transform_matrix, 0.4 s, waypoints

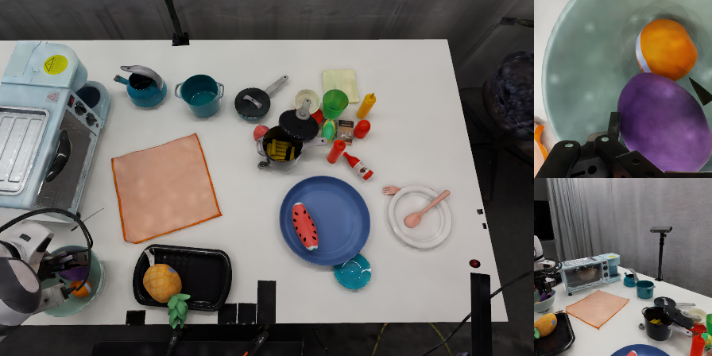R 379 332 71, 0 0 -100, -34 94 0, 76. Camera 345 -165 882, 32 0 -95, 0 -100 0
matrix: -0.942 -0.336 0.004 0.379 -0.336 0.942 0.002 0.332 -0.005 0.001 -1.000 0.071; gripper: 0.076

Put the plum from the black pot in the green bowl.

matrix: -0.942 -0.336 -0.002 0.378 -0.336 0.942 -0.001 0.330 0.002 0.000 -1.000 0.083
